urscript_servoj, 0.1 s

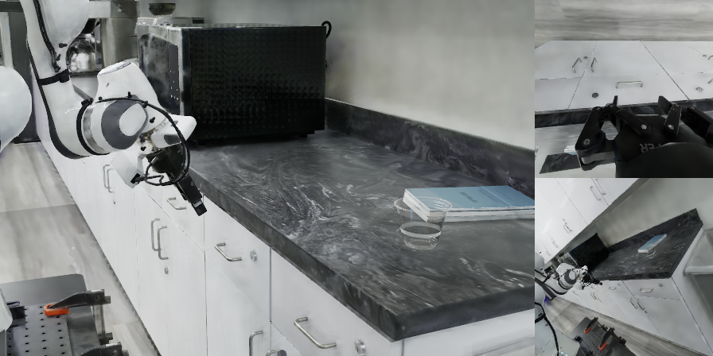R joints 78 25 -35 -147 8 192 36, 450 322 -11, 47 12 -88, -6 99 10, 87. Camera 101 -1004 399, 35 90 -25, 93 -36 0
servoj([1.3537, 0.4379, -0.6087, -2.5570, 0.1480, 3.3481, 0.6310])
rq_move(1)

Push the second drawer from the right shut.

servoj([1.3610, 0.4341, -0.6136, -2.5502, 0.1511, 3.3349, 0.6187])
rq_move(0)
